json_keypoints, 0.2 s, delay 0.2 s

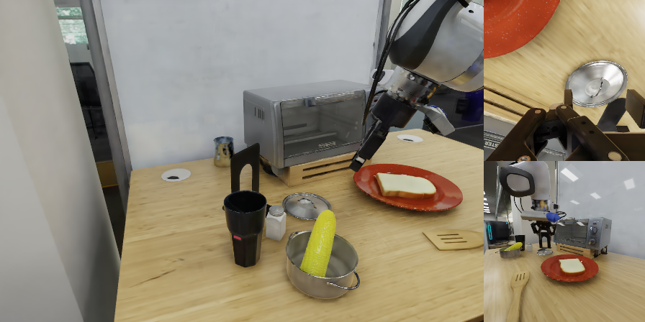R 564 -80 125, 35 21 -91, -34 94 9, 58. Camera 308 528 407, 66 -63 -41, -70 -72 -3
{"arm": {"points": [522.8, -105.4, 234.9, 577.6, -116.8, 121.8, 551.4, -43.9, 128.6]}}

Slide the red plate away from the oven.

{"arm": {"points": [564.0, -176.4, 217.0, 632.8, -167.3, 111.8, 583.7, -107.7, 113.1]}}
